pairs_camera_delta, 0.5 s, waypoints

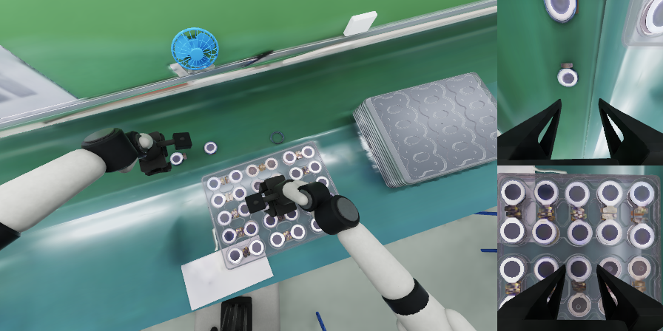R 49 111 562, -44 37 82, -32 -91 24, 52. L -260 -15 566, 0 27 96, 33 91 -25, 61. Camera 589, 0 -26 -97

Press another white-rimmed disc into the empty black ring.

R: position x=-2 y=+5 z=+3 rotation rx=-0.6 ry=-0.3 rz=-0.2 grip=+1 | L: position x=+0 y=+0 z=+0 grip=+1
